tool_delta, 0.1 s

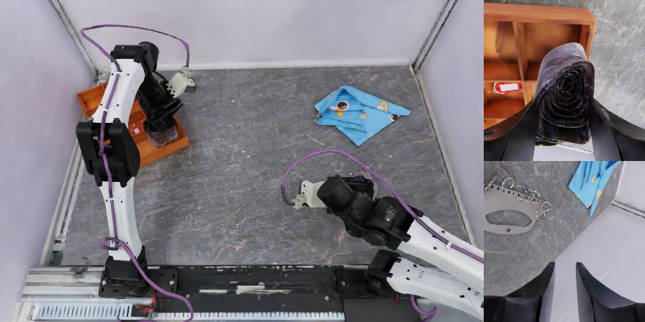R 250 781 368, 6 62 78, 8 -78 62, 22. L -270 832 599, 20 98 5, 53 -6 -85, 48. Camera 955, -3 87 49, 100 4 0

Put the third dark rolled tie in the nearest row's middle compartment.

R500500500500500500499 L491491480512505471494
